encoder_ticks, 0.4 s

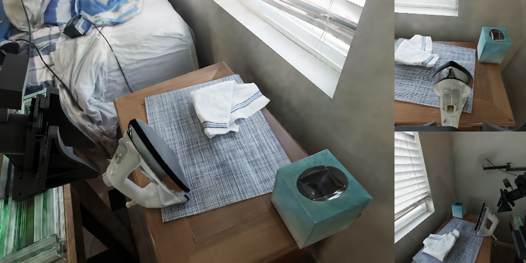R joints -79 52 30 -46 -53 -69, 143 -143 219, 83 -5 -56, -2 -100 6, 69. Camera 253 -466 551, 17 65 -74, 91 -38 -13
1154,2645,2389,1519,1441,1268,69

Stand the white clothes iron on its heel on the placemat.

1190,2646,2515,1322,1540,1278,68
